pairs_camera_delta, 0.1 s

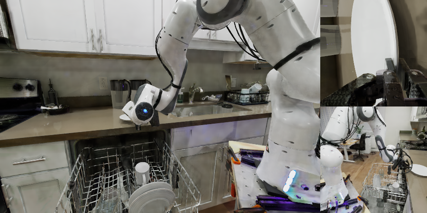R -147 86 853, -25 21 94, 14 97 -18, 6. Camera 299, 0 -97 -22

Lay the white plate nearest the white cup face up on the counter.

position x=-2 y=+9 z=+1 rotation rx=+0.2 ry=+0.0 rz=+0.5 grip=-6
